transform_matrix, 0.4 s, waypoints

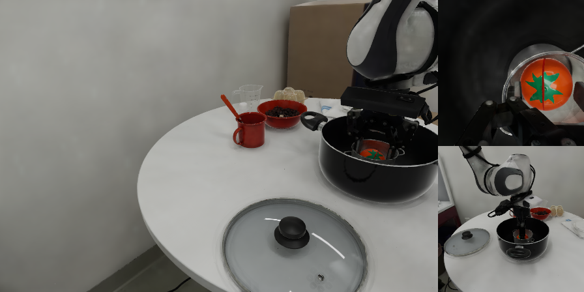R 531 -146 58, 0 -1 -100, 91 42 0, 58. Camera 141 382 418, 82 -31 -49, -39 -92 -7
matrix: -0.421 0.907 0.002 0.531 0.907 0.421 -0.006 -0.146 -0.006 -0.001 -1.000 0.058; gripper: 0.058

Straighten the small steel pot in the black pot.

matrix: -0.429 0.903 -0.001 0.532 0.903 0.429 0.005 -0.146 0.005 0.001 -1.000 0.057; gripper: 0.069
